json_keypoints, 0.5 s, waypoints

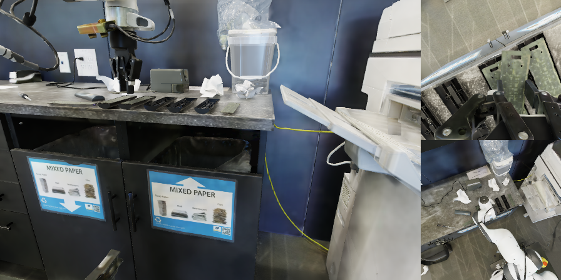R 698 139 54, -5 4 -100, 46 89 1, 36. Camera 26 -262 149, 92 19 -33, 20 -98 1
{"arm": {"points": [704.0, 134.3, 173.9, 684.9, 113.7, 53.9, 710.8, 163.3, 54.4]}}

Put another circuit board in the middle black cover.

{"arm": {"points": [714.2, 72.5, 178.5, 707.4, 63.5, 58.6, 712.1, 83.3, 58.6]}}
